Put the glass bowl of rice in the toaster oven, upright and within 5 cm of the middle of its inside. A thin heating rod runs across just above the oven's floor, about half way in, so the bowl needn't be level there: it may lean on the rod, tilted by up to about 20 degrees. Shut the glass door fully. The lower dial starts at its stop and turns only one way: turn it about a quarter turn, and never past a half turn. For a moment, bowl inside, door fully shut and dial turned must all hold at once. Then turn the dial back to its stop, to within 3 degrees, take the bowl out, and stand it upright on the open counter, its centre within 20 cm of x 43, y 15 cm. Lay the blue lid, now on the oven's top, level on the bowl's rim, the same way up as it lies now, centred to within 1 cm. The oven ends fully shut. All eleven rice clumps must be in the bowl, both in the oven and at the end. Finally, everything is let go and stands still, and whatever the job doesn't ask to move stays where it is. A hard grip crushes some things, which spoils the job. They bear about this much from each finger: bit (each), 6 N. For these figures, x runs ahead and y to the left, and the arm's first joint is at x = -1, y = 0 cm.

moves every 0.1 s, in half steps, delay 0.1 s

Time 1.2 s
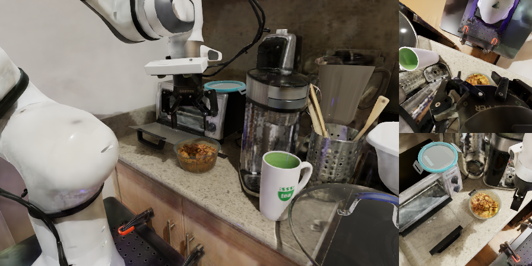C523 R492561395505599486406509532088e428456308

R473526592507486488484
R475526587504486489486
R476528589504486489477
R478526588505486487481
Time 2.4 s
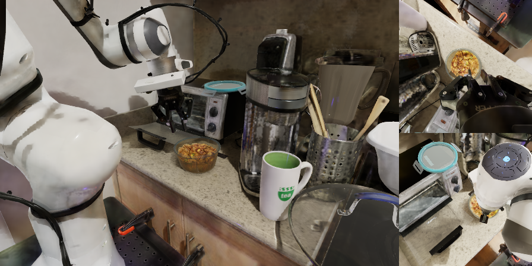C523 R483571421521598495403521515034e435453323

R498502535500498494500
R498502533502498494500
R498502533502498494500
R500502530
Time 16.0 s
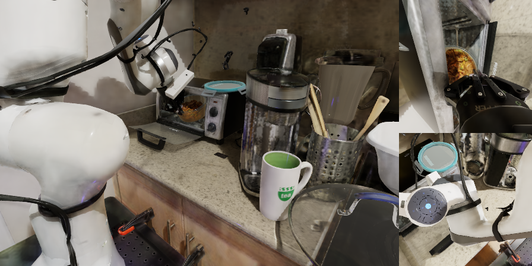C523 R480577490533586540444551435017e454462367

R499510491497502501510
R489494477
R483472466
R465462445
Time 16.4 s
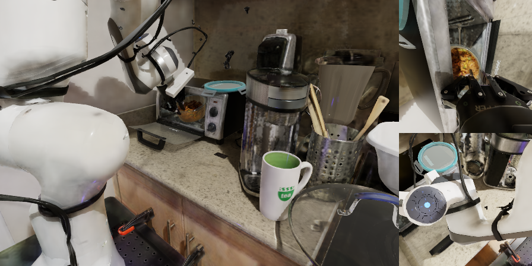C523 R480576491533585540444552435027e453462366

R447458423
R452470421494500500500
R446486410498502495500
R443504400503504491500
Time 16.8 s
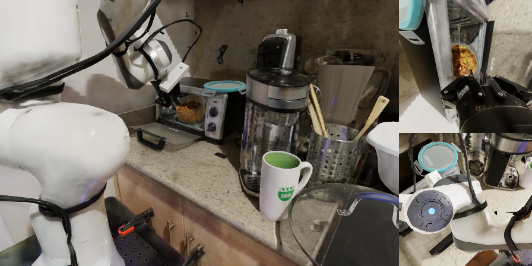C523 R473569486533584542445554436027e450459360

R446516404504504489500
R442522402512504485490
R440520403518504481490
R451518414517504483492
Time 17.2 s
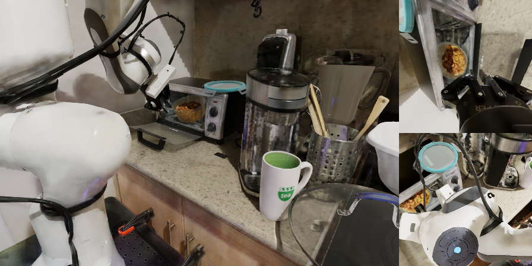C523 R466571478538580547449561439021e447456354

R449516411520504480494
R449514413523504477494
R456510422521504478500
R453510419523504477495
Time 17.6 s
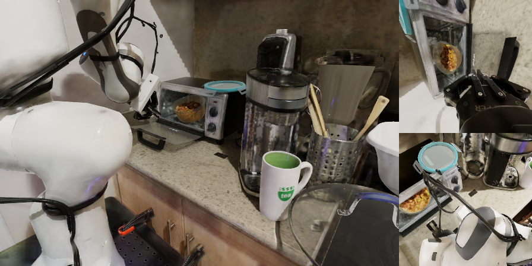C523 R455575468546568557456573448011e443454348

R452508416527504474495
R462508424523504477500
R460520424522504476495
R469526429521504478495
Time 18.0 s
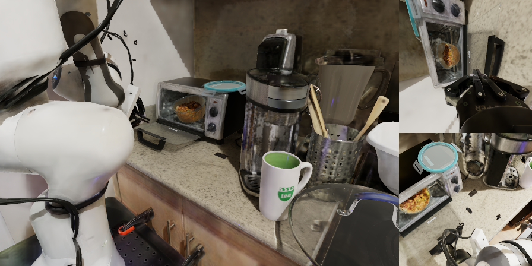C523 R447577460553556564463583458005e440454345

R478528439518502481500
R489540454510502484500
R503546467503502491500
R510550478500502494500
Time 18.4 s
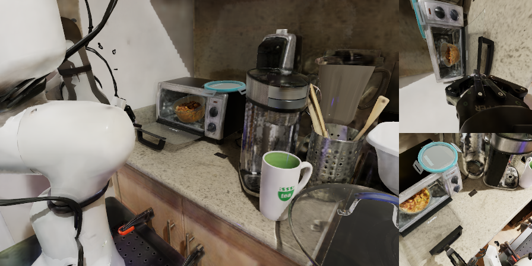C523 R443579454556547568468588465000e437454346

R513548483498502495500
R511544483498502495500
R507538486498502495500
R505532487498502495500
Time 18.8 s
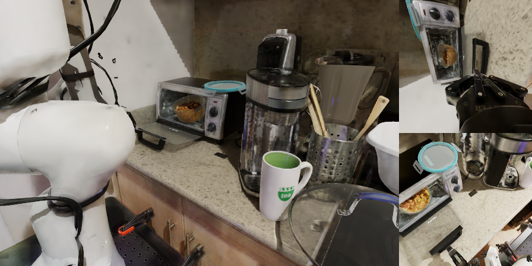C523 R443585453557546568469589466000e437456352

R504530489
R502528490
R501526492
R503520492
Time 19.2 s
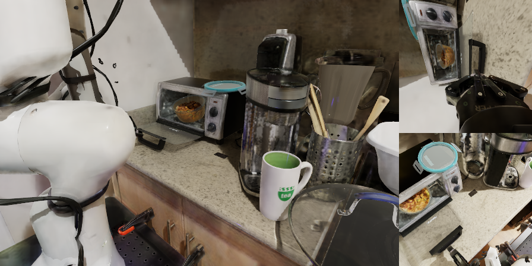C523 R443588453557546568469589466000e437456355

R503516492
R503512492
R503510491
R503508491
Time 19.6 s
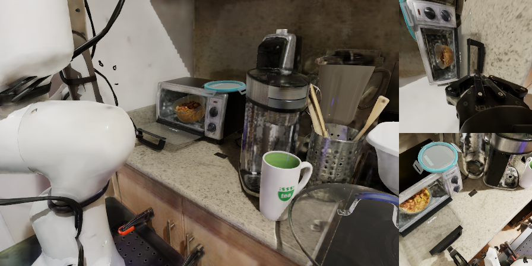C523 R443589453557546568469589466000e437457356

R503508491
R503508491
R505506491
R507504492
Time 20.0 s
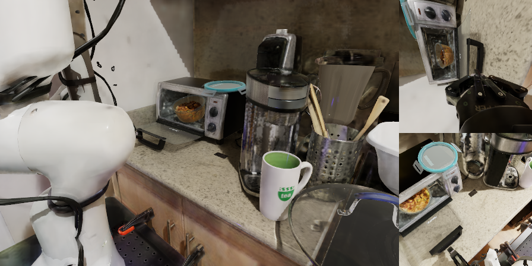C523 R443590453557545568471589465000e437457357

R508502495
R507500494
R506498496
R504498495
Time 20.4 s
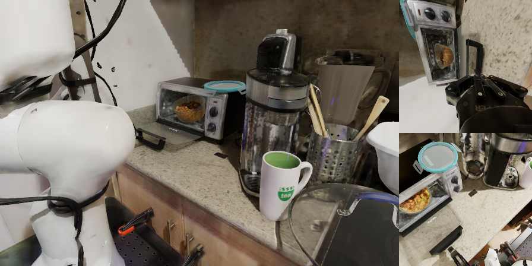C523 R443590452558545568470589465000e437458357

R502498494
R501498496
R499498496
R501496498
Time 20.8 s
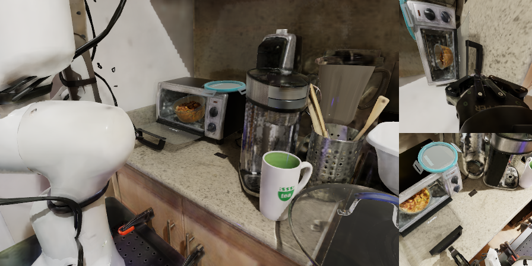C523 R444591452558546567470589465000e437458357

R501496498
R500496500
R500496500
R500496500
R500496500
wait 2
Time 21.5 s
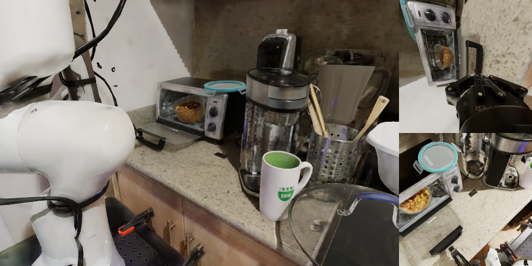C523 R444590452558546567470589466000e437457357

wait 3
R514510520
R530518541
R537524550
R539532557
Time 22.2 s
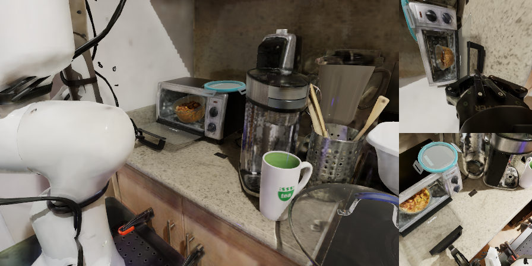C523 R446590453559545567471589466000e438457357

R525534548
R512534538
R507520534
R504508529499498504500
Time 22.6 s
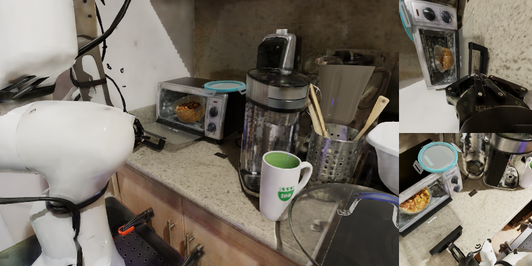C523 R450592456559545567471589465000e439459361

R504480529493498508500
R506456530486498514500
R514426531480500518500
R520400533480500520500
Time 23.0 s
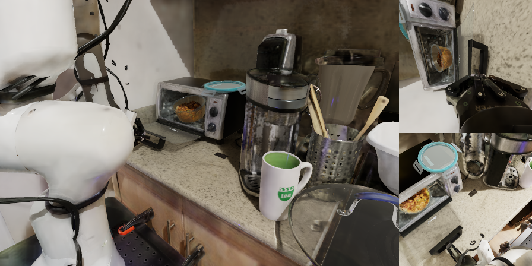C523 R449590458556554563466584459000e440457356

R527386537479498522500
R530386541479498522500
R537394545477498523500
R541404551477498523500
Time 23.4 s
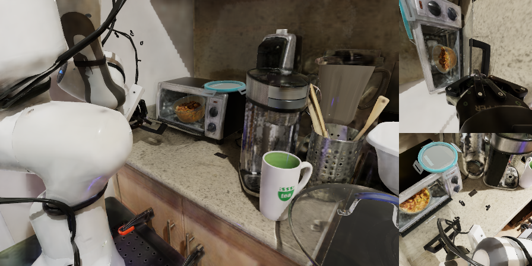C523 R452574462549568555456574449000e441454344

R545416557477498523500
R549426563477496523500
R556438569475496523500
R558448574475496523500
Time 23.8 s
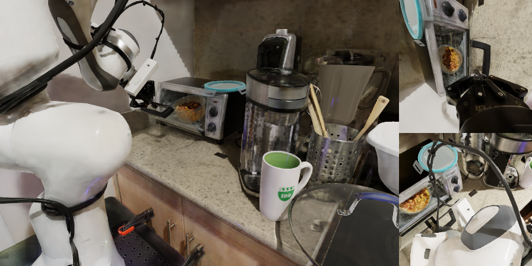C523 R458561468539580545447560440000e442453339

R562460580473496520500
R562472582472498519500
R544494567476498513500
R540506566476500513500
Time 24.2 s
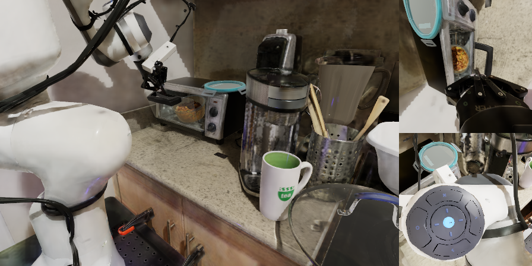C523 R466552476530587538442549435000e444453342

R537512561476500513500
R534514553479500510500
R536512552482502508500
R534516547485502507500
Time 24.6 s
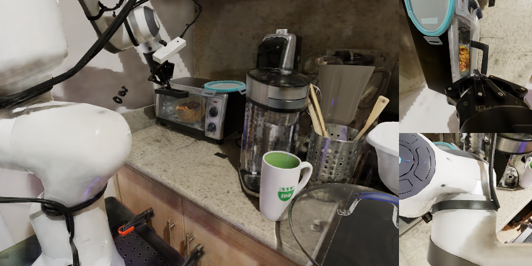C523 R470550483524592531440539430000e446455350

R530520541485502507500
R524522532488502504500
R521522529488502504500
R520524527488502504500
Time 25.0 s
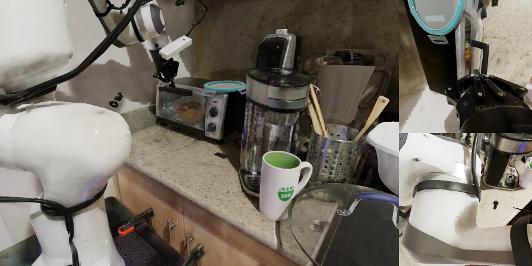C523 R473549487522593528439536429000e448456354

R521522525488502504500
R523522525488502504500
R523522525488502504500
R521520523490502503500
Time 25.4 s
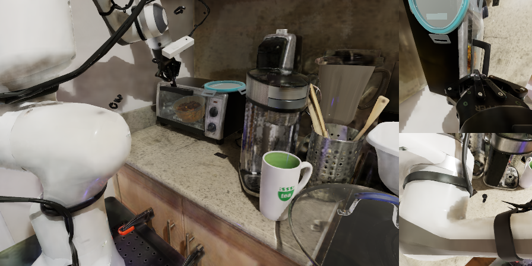C523 R474549488520594526439533428000e449457357

R518520520491502501500
R516520514493502502500
R515520512493502502500
R514520509493502502500
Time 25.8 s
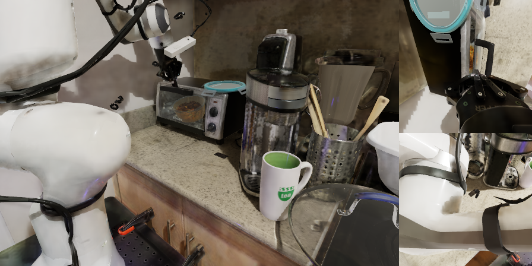C523 R475549490519595525439532428000e449458359

R514520509494502500500
R511518510494502500500
R508516507
R505516504
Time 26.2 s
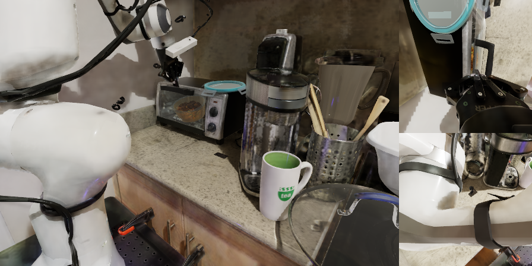C523 R476550491519595524438530428000e450459360

R502514501
R501514498
R501514498
R501514498
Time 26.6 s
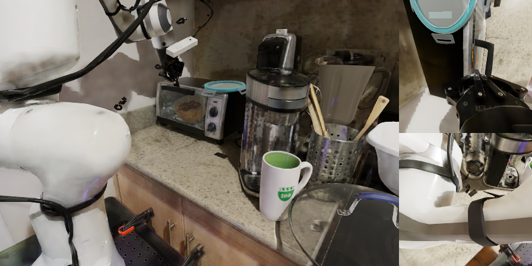C523 R477550491519596522438530427000e450459361

R501514498
R501514498
R501514498
R501514498
R501514498
R493486491
R487458484
R482448455501496492500
R480440433506492483500
R483444425508492479500
R485458401510490474500
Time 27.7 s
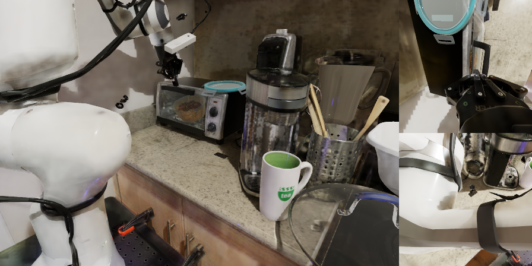C523 R476546488522595522440531426000e449458358

R489468390512488468500
R490478388514490469500
R497494386517486464514
R505506387521484461500
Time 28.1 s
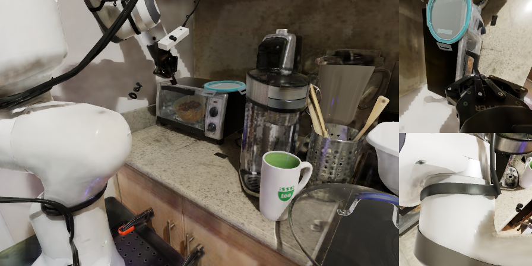C523 R476543475535590526453541422003e445454345

R503508410517488470500
R513524417517486470496
R525532426519484466495
R521528442517488472500
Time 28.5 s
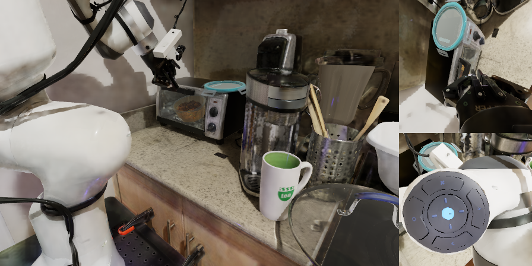C523 R480547466549581534468552421008e443452335

R523538438517486472507
R525540439518484468506
R517530447516486474500
R517538442516484474505
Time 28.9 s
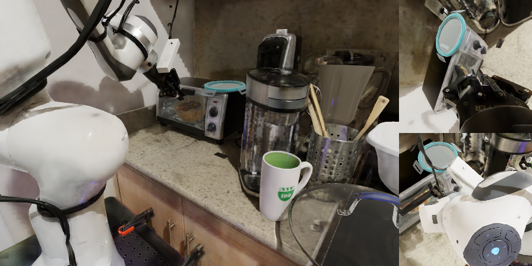C523 R486555459559570541483560422016e442452333

R521540442517482472506
R512530449515486478500
R515542446515484478505
R519548449514482473505
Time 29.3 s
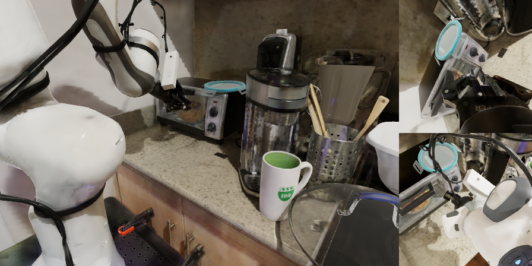C523 R492561454565558549498565424023e442452334

R516542457513486477500
R521556465511488481500
R525560477511488481500
R530564483509488482500
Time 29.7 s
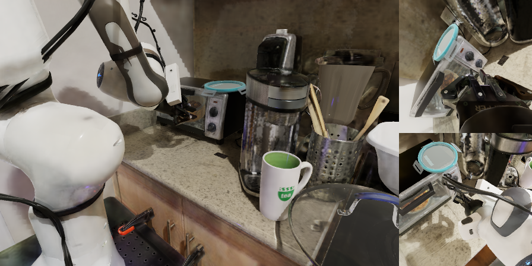C523 R498567450569545556514568428026e444453338

R526566488507490488500
R520560492507492492500
R514548497506492496500
R510538497505492498500
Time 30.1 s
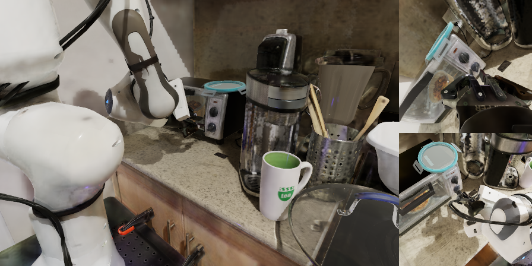C523 R504576450571538559522568430026e448454346

R507530498504494499500
R504522499506494500500
R503520499506494502500
R503520499506494502500
